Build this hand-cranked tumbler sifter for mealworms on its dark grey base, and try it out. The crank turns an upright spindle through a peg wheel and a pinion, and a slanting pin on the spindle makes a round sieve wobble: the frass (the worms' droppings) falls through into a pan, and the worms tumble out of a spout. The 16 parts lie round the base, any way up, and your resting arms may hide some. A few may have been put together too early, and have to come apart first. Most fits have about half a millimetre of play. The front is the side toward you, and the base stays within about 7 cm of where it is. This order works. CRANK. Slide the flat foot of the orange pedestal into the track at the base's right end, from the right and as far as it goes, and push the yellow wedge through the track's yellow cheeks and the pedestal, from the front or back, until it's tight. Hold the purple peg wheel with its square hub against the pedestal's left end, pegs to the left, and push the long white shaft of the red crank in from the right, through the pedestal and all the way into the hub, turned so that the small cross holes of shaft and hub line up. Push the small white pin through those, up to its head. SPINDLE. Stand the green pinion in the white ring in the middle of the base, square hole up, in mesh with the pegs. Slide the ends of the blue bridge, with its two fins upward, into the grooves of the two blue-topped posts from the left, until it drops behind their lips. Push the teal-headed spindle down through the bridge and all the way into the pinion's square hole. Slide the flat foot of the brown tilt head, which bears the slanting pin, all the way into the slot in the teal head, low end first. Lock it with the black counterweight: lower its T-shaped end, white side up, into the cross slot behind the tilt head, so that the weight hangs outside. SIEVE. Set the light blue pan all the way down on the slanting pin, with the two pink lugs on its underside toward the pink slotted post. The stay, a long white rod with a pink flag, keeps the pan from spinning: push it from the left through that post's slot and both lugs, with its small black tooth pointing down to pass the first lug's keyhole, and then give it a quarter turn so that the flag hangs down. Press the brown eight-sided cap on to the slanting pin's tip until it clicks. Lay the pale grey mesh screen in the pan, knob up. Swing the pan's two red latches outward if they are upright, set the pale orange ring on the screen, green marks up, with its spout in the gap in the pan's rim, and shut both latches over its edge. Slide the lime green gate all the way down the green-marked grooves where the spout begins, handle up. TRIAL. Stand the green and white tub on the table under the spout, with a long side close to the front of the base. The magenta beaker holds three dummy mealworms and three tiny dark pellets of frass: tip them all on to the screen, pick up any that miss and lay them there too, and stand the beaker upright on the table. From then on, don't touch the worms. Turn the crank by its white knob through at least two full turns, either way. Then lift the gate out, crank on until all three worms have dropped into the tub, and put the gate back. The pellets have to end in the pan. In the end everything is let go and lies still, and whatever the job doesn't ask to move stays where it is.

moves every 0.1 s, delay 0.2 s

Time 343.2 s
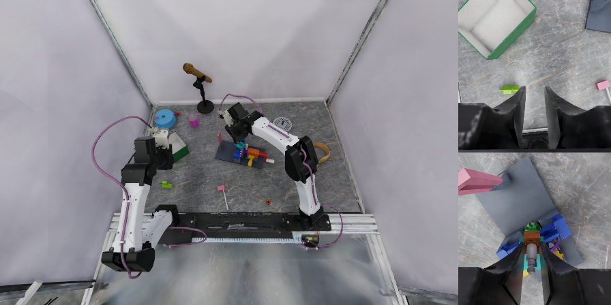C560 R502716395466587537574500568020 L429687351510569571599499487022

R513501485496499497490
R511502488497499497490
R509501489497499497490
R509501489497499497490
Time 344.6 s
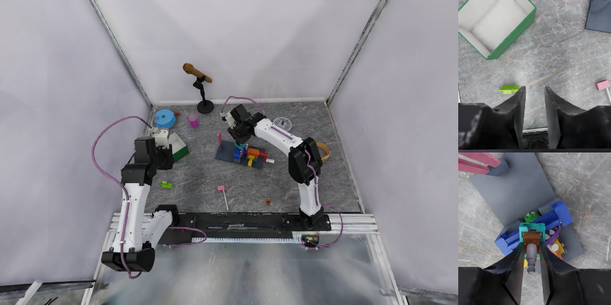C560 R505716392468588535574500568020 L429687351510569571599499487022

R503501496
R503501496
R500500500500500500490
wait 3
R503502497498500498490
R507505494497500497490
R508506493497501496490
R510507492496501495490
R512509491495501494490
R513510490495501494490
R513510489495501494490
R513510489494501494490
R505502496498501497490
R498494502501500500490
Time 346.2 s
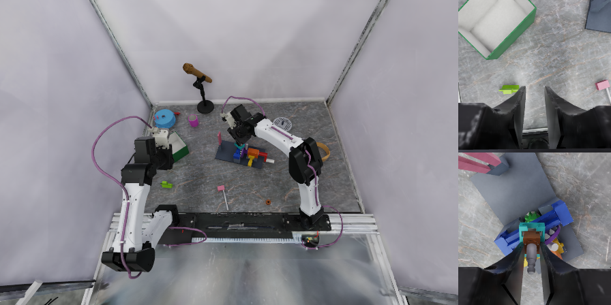C560 R505716391467588535573500568020 L429687351510569571599499487022

R496492503502500501490
R493491503502499502490
R495493502
R497496502501500501490
R499498501500500500490
R500500500
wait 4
R498499501
R497498503501500501490
R497498503
R497498503
R499499501
R500500499499500500490
R500500500499500500517
R500500499499500500517
R500500500500500500516
R496500506
R492499511504500503500
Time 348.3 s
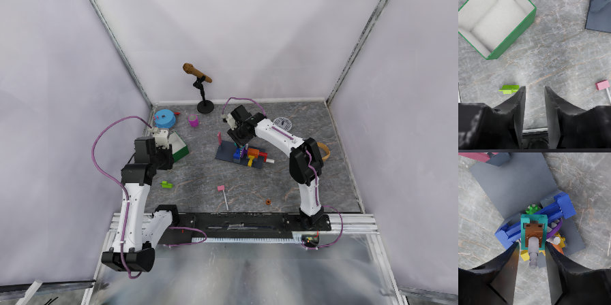C560 R507716389470590532573500568034 L429687351510569571599499487022

R490498513505500504500
R489497515506500504500
R489497514506500504500
R490497514505500504500
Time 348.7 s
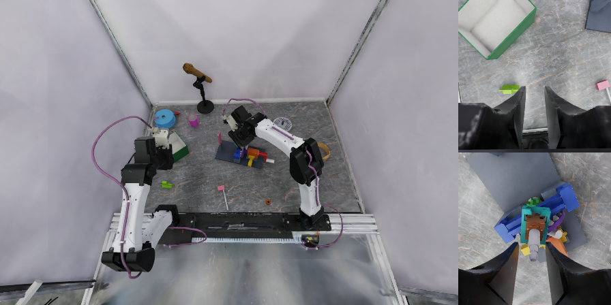C560 R508717387471591530573501569035 L429687351510569571599500487022

R491498512504500504500
R494499509503500502500
R496500506
R498502503
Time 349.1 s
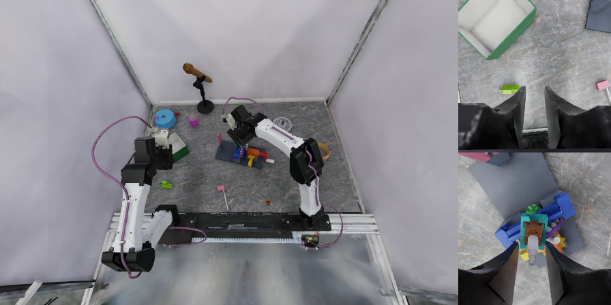C560 R506716389469589533573500569035 L429687351510569571599500487022

R499502502
R499502501
hold
hold
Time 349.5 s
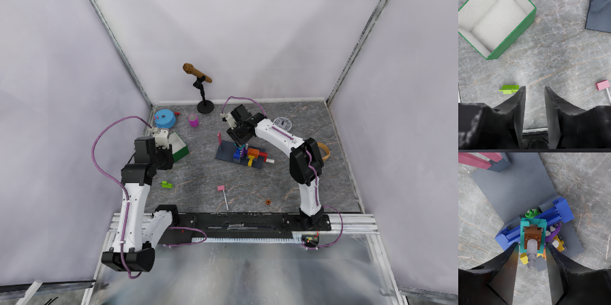C560 R506716391468588534573500569035 L429687351510569571599500487022

hold
hold
hold
R502500498
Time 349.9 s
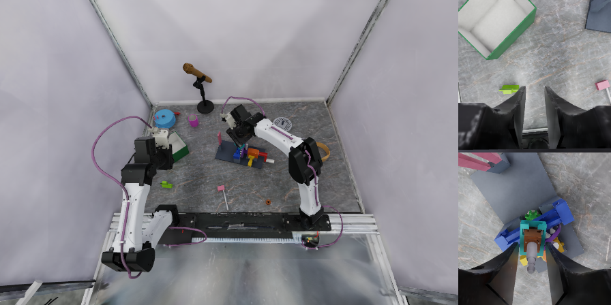C560 R505716391468588534573500569035 L429687351510569571599500487022

R502500498
R501500498
R501500498
R501500498
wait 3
R499500501502503501500
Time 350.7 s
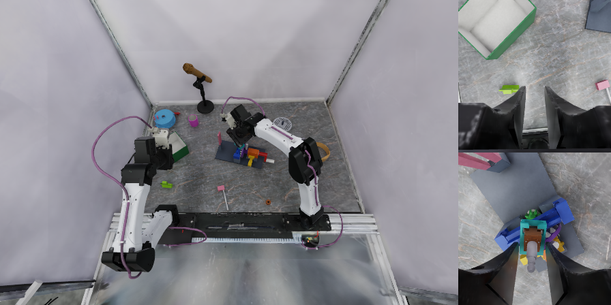C560 R506716391468588534573500569035 L429687351510569571599500487022

R497500502503505502500
R497499503504507503500
R498497504505509504500
R499496502504507503500
R499492500503504503500
R498489500503502503500
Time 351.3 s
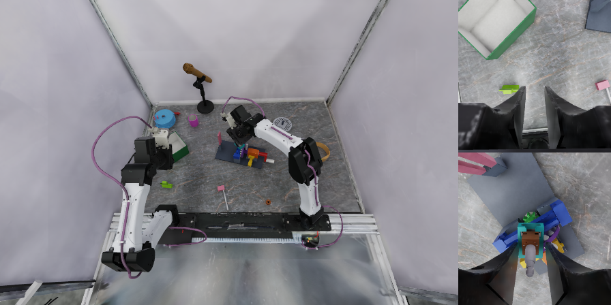C560 R506717392469588537576500566035 L429687351510569571599500487022

R498490499503502503500
R498490499503502503500
R498489499503502503500
R498490499503502503500
R499491499503502503500
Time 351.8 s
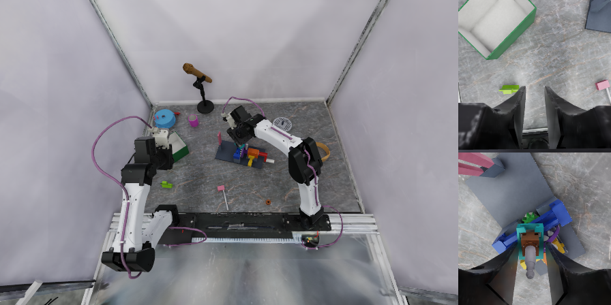C560 R506717392469588537576500564035 L429687351510569571599500487022

R499495499
hold
R499504500
R500505500
